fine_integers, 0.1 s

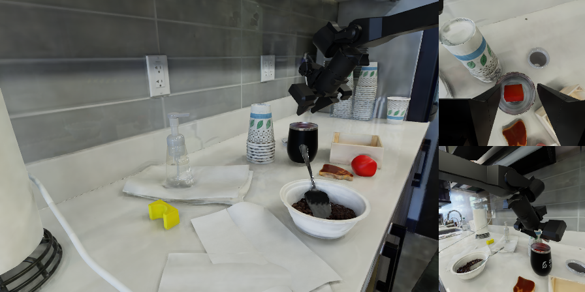R 487 -113 157, 61 -10 -79, -16 -99 0, 52. Camera 59 535 302, 76 -58 -31, -61 -79 -3
48729,-11290,15707,29160,-2359,10018,5210

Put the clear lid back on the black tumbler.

50565,-13386,17047,28871,-2847,10223,5252
